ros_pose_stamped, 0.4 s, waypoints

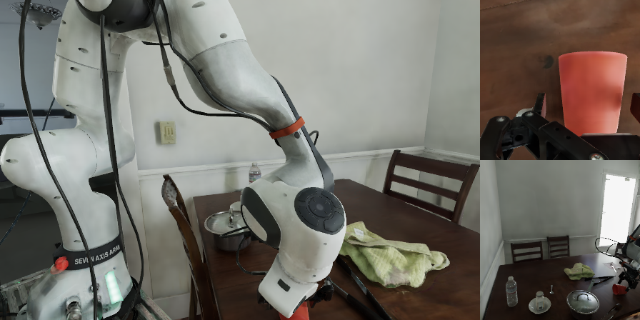R 283 -343 55, 33 36 -87, 73 -69 0, 88. Camera -137 -623 498, 68 70 -22, 71 -71 -3
pose: {position: {x: 0.2828, y: -0.3431, z: 0.0550}, orientation: {x: -0.889, y: -0.383, z: -0.231, w: 0.101}}
gripper: {position: 0.0881}

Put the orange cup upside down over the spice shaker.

pose: {position: {x: 0.2887, y: -0.3429, z: 0.0356}, orientation: {x: -0.838, y: -0.350, z: -0.385, w: 0.165}}
gripper: {position: 0.0884}
